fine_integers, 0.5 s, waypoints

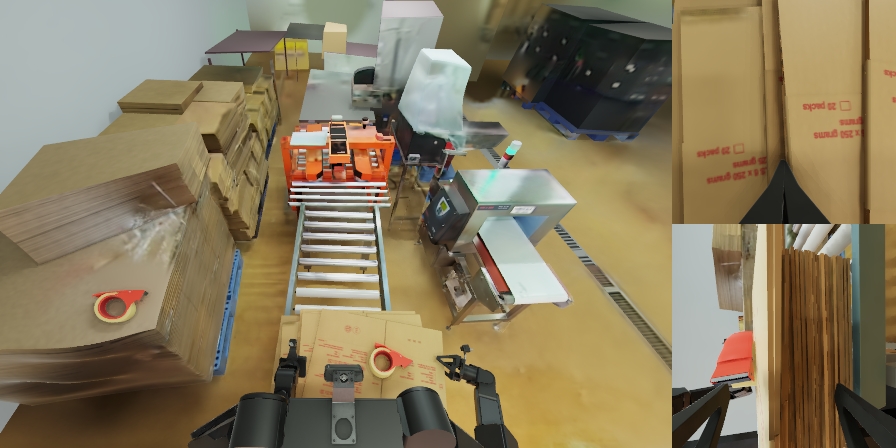R 235 -424 973, 45 87 -21, -1 -23 -97, 77. L 257 153 968, 59 -14 -80, -9 -99 10, 0. Camera -73 45 2155, 67 -4 -74, -2 -100 3
23531,-42351,97315,-17649,3411,-4131,7743,25718,15296,96816,28647,-831,9414,0

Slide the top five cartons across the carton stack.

23541,-42375,97317,-17653,3407,-4132,7735,25002,13845,96154,28613,-1042,9040,0
